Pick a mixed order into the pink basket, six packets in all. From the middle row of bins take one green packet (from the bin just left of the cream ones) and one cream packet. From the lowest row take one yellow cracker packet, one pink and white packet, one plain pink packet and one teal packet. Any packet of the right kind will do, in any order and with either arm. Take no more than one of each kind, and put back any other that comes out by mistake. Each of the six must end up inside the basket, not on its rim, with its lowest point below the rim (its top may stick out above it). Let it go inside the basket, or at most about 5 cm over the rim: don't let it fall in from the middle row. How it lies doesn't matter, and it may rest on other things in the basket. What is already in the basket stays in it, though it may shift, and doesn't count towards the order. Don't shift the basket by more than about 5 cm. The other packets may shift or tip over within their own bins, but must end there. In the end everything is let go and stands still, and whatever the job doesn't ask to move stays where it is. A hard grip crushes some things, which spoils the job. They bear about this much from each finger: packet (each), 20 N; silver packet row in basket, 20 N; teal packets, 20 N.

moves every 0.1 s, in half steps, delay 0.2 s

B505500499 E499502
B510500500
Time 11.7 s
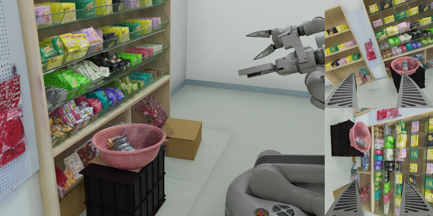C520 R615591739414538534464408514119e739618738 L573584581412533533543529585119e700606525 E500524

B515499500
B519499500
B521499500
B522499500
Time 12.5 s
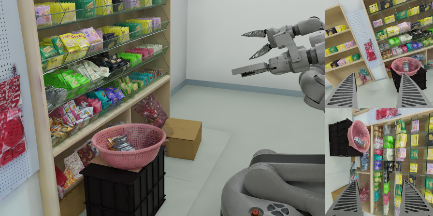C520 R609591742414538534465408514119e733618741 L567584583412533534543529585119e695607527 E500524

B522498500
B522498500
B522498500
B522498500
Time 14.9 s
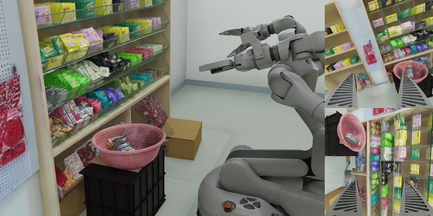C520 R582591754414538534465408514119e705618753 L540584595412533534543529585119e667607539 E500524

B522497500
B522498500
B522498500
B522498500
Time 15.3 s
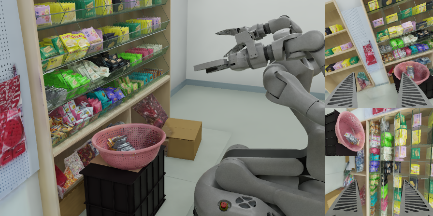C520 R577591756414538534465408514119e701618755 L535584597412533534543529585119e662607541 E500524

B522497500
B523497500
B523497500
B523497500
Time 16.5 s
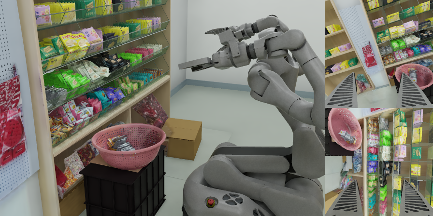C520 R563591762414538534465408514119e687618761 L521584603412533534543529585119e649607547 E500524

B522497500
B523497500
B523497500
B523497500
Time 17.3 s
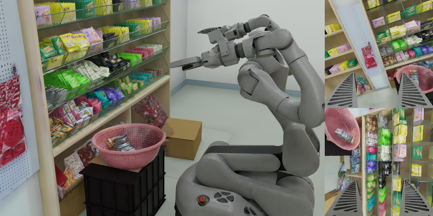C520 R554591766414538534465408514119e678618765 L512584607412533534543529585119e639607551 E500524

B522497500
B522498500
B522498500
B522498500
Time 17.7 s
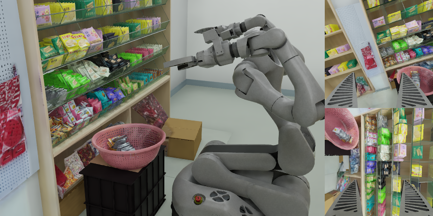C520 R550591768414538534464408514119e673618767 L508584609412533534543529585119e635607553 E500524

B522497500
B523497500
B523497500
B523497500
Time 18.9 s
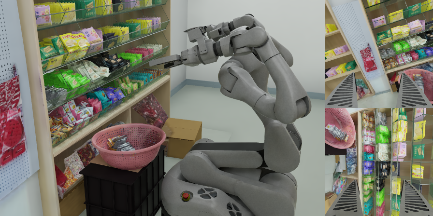C520 R536591774414538534464408514119e659618773 L494584615412533534543529585119e621607559 E500524

B522497500
B523497500
B518497500
B513498500
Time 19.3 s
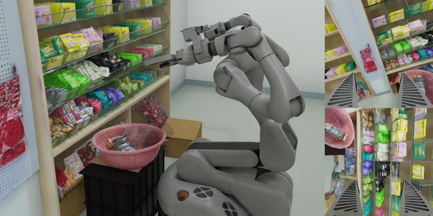C520 R531591776414538534464408514119e655618775 L489584617412533534543529585119e617607561 E500524

B508498500
hold
hold
hold
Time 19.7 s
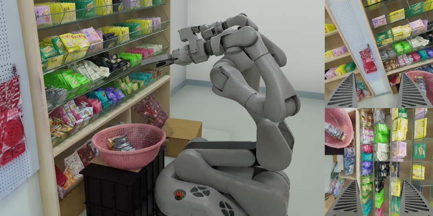C520 R528591777414538534464408514119e652618776 L486584619412533534543529585119e614607563 E500524

hold
R498500501500500500460 L498500501500500500465
R498500501500500500460 L498500501500500500465
R498500501500500500470 L498500501500500500485
R498500501500500500493 L498500501500500500505
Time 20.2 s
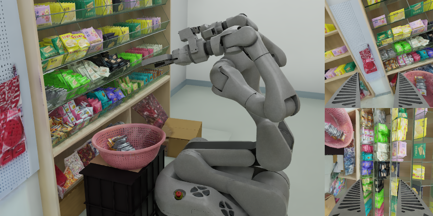C520 R528591777414538534464408514086e652618776 L486584619412533534543529585090e613607563 E500524

hold
hold
hold
hold
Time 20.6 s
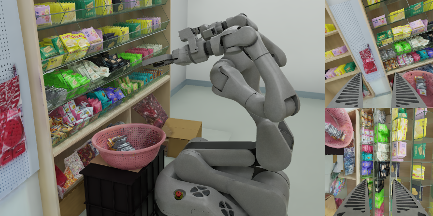C520 R528591777414538534465408514067e652618776 L486584619412533534543529585083e613607563 E500524

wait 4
L499502498e500502500
L494502491504498500500e497506499
L489504483508496499500e495516498
L482504477511496500500e492522497
L478508472513494501500e488532498
L473510465518492501500e486542497
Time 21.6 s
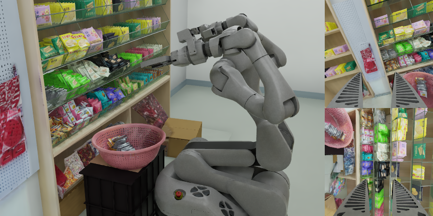C520 R528591777414538534465408514067e652618776 L484585616412533533542526587083e612608562 E500524

L468516463520492501500e481548497
L461520462522492500500e477554496
L458524465524492501500e471560499
L456530470524494501500e466566501
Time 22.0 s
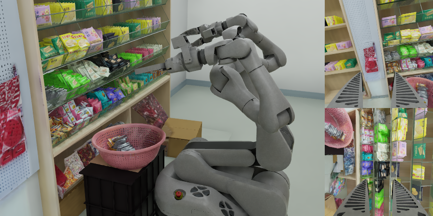C520 R528591777414538534465408514067e652618776 L478589609410530533538514591083e609616561 E500524

L453534480526494500500e460570501
L451538490525496499500e453572501
L449540503525498499500e446574504
L445542513525500499500e441576509
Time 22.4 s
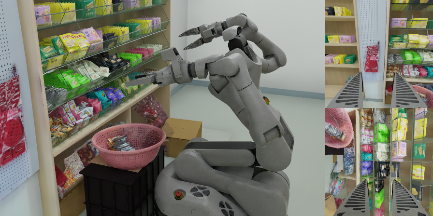C520 R528591777414538534465408514067e652618776 L468598604410526534534496594083e601629561 E500524

L445542529525502499500e434576513
L444536544523504499500e429574517
L446530558522506500500e424570520
L448524570519508499500e419566524
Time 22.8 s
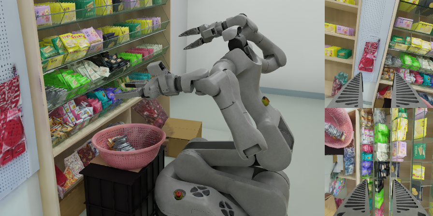C520 R528591777414538534465408514067e652618776 L457610609411523539535478591083e589643562 E500524

L453516581517510500500e414560528
L456506591516512502500e416556532
L463498597514512503500e415550536
L470492598512514502500e415542536
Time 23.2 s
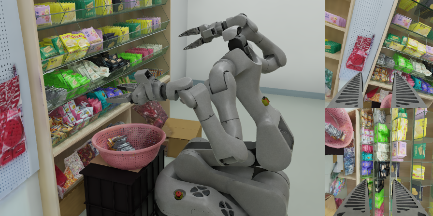C520 R528591777414538534465408514067e652618776 L446617625415520548540466585083e573655567 E500524

L477486600510514503500e418534537
L482482595508512503500e423528539
L490476592507512506500e429522539
L495474584505512507500e437516536
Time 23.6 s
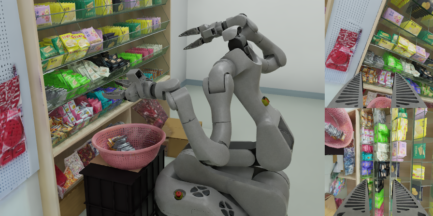C520 R528591777414538534465408514067e652618776 L441618647420516558549460577083e556663573 E500524

L499474574502510506500e442512532
L501476562502508506500e448506527
L503478551502508506500e460504523
L501484536501506504500e470502516
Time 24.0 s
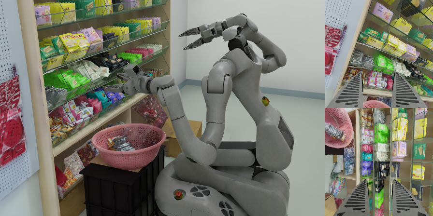C520 R528591777414538534465408514067e652618776 L441615664425512565556459572083e544666580 E500524

L499490520e478500509
L498496505e489500504
hold
hold
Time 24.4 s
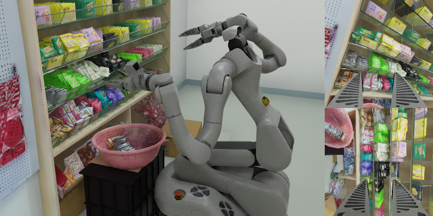C520 R528591777414538534465408514067e652618776 L441613671427511568559460570083e539667583 E500524

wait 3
L492500501e494498500
L472504500501496497500e483500511
L445510503504494494500e469504525
L419514507507490491500e455506539
L402520518506490489500e444506553
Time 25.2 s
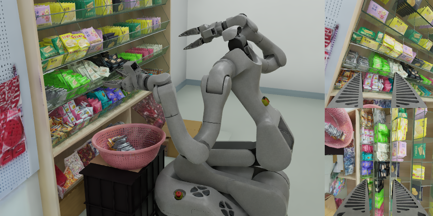C520 R528591777414538534465408514067e652618776 L437613671426511567558459571083e536667585 E500524

L390526533506490487500e433502565
L387536552501490487500e426496575
L392542575495492487500e421488583
L400542596489494489500e418476591
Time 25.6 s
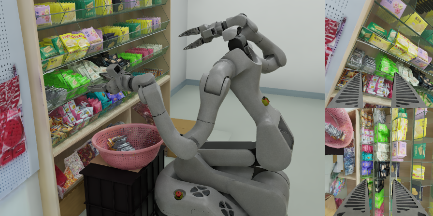C520 R528591777414538534465408514067e652618776 L416620676422516561548452574083e524667596 E500524

L413538610484494491500e419466593
L430528623478496494500e421454594
L443516622472498500500e426444594
L454500615468498506500e435440591
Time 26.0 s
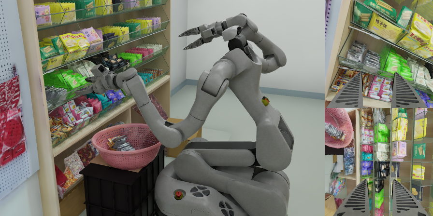C520 R528591777414538534465408514067e652618776 L397631696421529554540458581083e509662614 E500524

L468490608467498509500e445436584
L475478589468496513500e454436574
L483470569471496514500e467442563
L487466553475496514500e475450551
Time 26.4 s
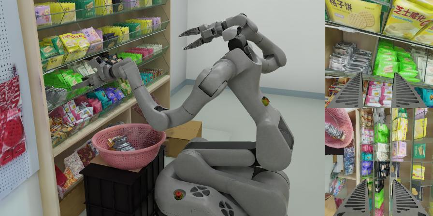C520 R528591777414538534465408514067e652618776 L389633719418538544539480590083e497651631 E500524

L491470538481498512500e483462537
L496480521488498507500e491476521
L499492509e497490508
hold
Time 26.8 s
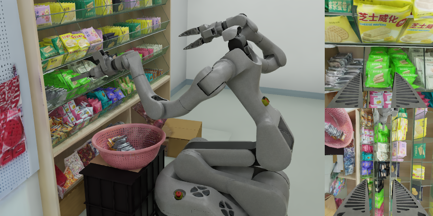C520 R528591777414538534465408514067e652618776 L386628729414537535538499593083e492642641 E500524

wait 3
Re500502500
R494496500497498503500e496506501
R487492501492496507500e494512502
R481480501490496513500e490518502
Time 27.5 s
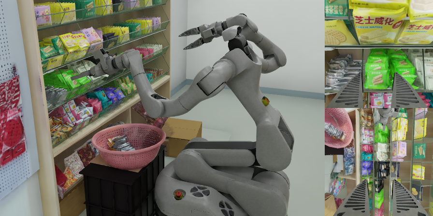C520 R528591777414538533465408515067e652619776 L386627729414537535537500593083e492641642 E500524

R474476500486494514500e485520506
R471472503481494518500e481526506
R466466507478494522500e478534504
R464462512475494525500e474538504
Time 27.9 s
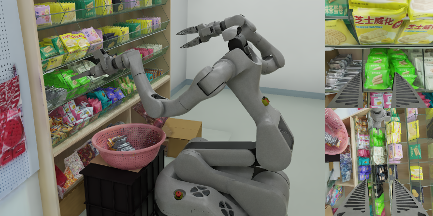C520 R523589778410534527471407522067e649623777 L386627729414537535537500593083e492641642 E500524

R462458517474494526500e472542505
R460456523471494529500e467544504
R455456529469494530500e462548502
R454456536467494530500e457548504
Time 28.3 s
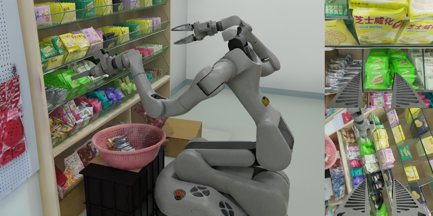C520 R514583780404523517485409538067e644630778 L386627729414537535537500593083e492641642 E500524

R451460539465496531500e454548503
R449464544462498530500e449546503
R445474550462498528500e445544503
R440484554460500525500e442544501
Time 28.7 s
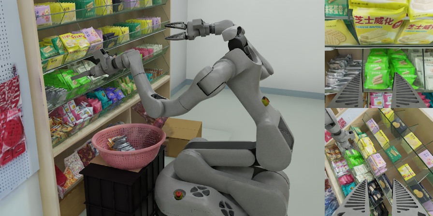C520 R503577788401507510501420561067e635640779 L386627729414537535537500593083e492641642 E500524

R435492552460500523500e440540500
R428506552461502520500e437540499
R423518550462502517500e438538495
R418528542463502515500e436534496
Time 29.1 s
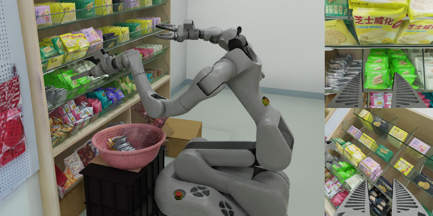C520 R489579798401495510511443581067e624648779 L386627729414537535537500593083e492641642 E500524

R415536534463504510500e436528496
R412546522464504508500e436524496
R409558515467504503500e438520495
R409562504470504499500e438516495
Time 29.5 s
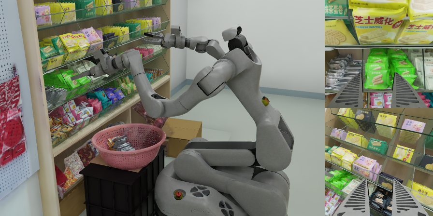C520 R470590806401492514516468593067e612655777 L386627729414537535537500593083e492641642 E500524

R412566496475504497500e440514496
R418572488478504494500e446512494
R422570482480504493500e448508495
R428568475482504492500e453506495
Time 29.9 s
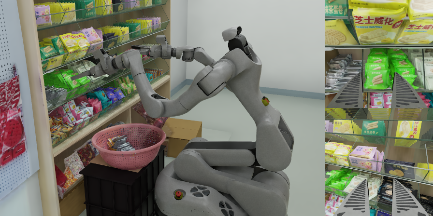C520 R451608805402499518518487598067e600658776 L386627729414537535537500593083e492641642 E500524

R437564471486504493500e457504496
R446556472490502491500e462502496
R453552474490502491500e464500497
R460548475493504492500e469500497
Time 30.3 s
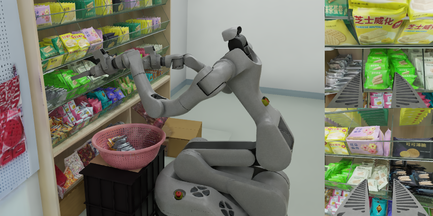C520 R437626799402510520520497598067e592660775 L386627729414537535537500593083e492641642 E500524

R468540478495502493500e475500497
R476524484497502497500e480498497
R482516488497502497500e485498500
R488504492e489498500
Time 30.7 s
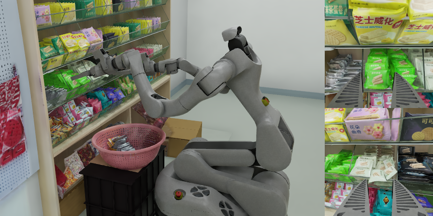C520 R430639794404518521521500598067e586660774 L386627729414537535537500593083e492641642 E500524

R493494499e494498500
R497494499
R497492499
R497492499
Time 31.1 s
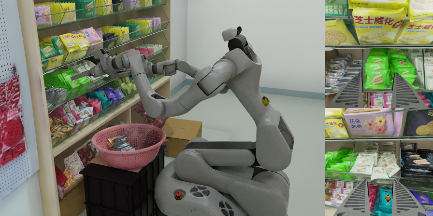C520 R428641793404519521522500598067e585660774 L386627729414537535537500593083e492641642 E500524

R497492499
R497494499
R499496498
hold
hold
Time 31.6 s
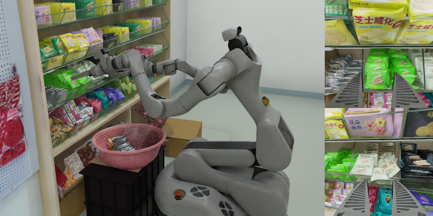C520 R428640793404519521522501598067e585660774 L386627729414537535537500593083e491641642 E500524

R492498501 L491502504
R484498502 L484504509
R483498505 L481502507
R485498506 L485502506
R487500505 L484502504
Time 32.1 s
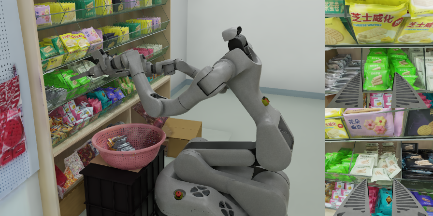C520 R426640792404519521522501598067e583660774 L385628730414537535538501593083e491640642 E500524

R487500505 L486502503
R489500504 L486502503
R489500504 L487502505
R491500504 L489500504e503502503
